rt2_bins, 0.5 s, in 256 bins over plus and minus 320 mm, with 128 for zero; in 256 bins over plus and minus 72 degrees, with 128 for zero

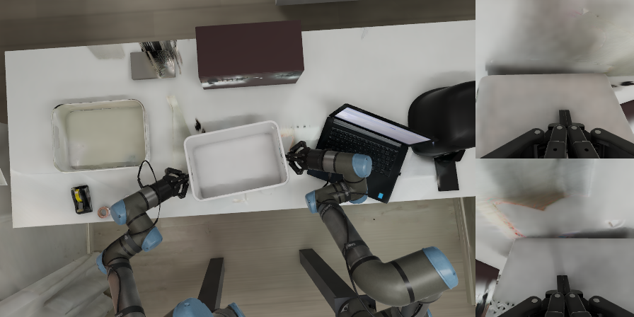R 658 -72 87, 20 77 -60, -98 19 -7, 0. L 621 289 87, 36 -72 -60, 92 39 8, 0. Camera 611 111 1552, 4 -1 -100, -9 -100 0

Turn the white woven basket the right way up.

0 128 128 125 128 128 128 254 128 128 125 129 129 129 255
